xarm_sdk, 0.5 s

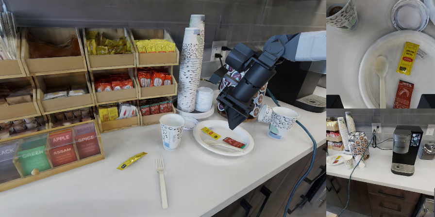R 469 131 118, 36 19 -91, 51 -86 3, 31. Camera 180 538 400, 79 -40 -46, -44 -90 2
arm.set_servo_cartesian([469.2, 130.8, 117.9, 178.4, -23.9, 31.3])
arm.set_gripper_position(356)

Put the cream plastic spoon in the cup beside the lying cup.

arm.set_servo_cartesian([458.1, 112.6, 95.2, 179.7, -19.0, 32.2])
arm.set_gripper_position(363)
